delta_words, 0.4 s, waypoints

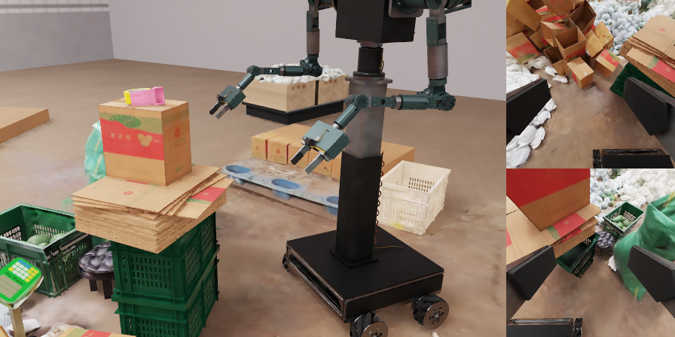R -180 507 2154, -68 67 -29, -41 -2 91, 80. L 157 498 1401, -69 67 -29, -41 -3 91, 80. Base. Camera 1452, 0 34 94, 100 0 0

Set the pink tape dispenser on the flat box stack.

R right 0 tipaway 0 L right 0 B518510491
